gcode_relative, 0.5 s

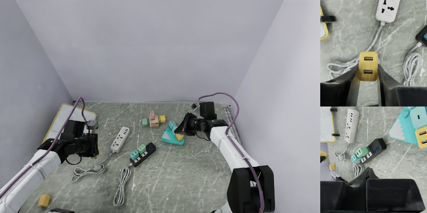R 384 -149 194, 47 64 -61, 7 -72 -69, 0. L 286 248 149, 53 -12 -84, -11 -99 8, 27. Camera -61 -64 864, 67 0 -74, 1 -100 1

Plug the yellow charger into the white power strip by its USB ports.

T2 G91 G1 X96.9 Y-48.0 Z-12.6 A1.0 B-23.7 C-6.5 S0.0
